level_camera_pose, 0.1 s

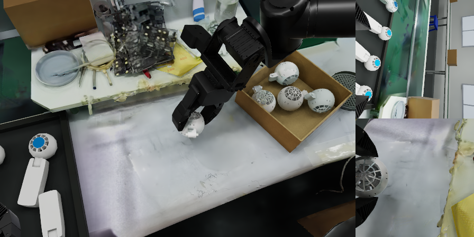R 28 645 341, -36 90 -23, 79 43 43, 62. L -334 500 109, -52 27 81, 85 2 53, 94. Camera 730, 0 88 48, 100 0 0
R507661335464590477579543543062 L416625277448527581585502553094

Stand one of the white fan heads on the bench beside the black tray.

R488662326466593484573537557051
